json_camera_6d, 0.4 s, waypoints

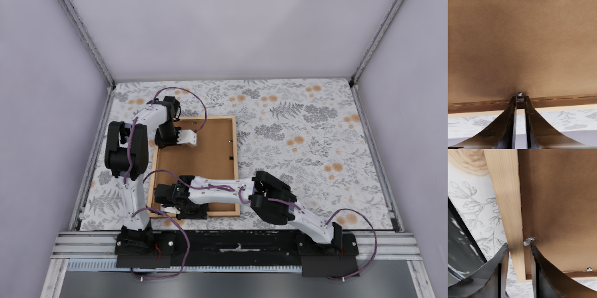R -69 228 949, 4 46 89, 2 -89 46, 24. L -250 -14 1089, -4 50 86, -5 86 -50, 7. Camera 959, -2 -49 -87
{"right": {"position": [-0.069, 0.228, 0.949], "rotation": [-0.999, -0.006, 0.043, 0.025, -0.888, 0.459], "gripper": 0.024}, "left": {"position": [-0.250, -0.014, 1.089], "rotation": [0.998, 0.062, 0.016, -0.046, 0.862, -0.504], "gripper": 0.007}}

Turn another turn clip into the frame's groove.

{"right": {"position": [-0.069, 0.231, 0.947], "rotation": [-0.999, 0.008, 0.031, 0.008, -0.878, 0.479], "gripper": 0.000}, "left": {"position": [-0.242, -0.015, 1.090], "rotation": [0.999, 0.041, -0.022, -0.046, 0.867, -0.495], "gripper": 0.000}}
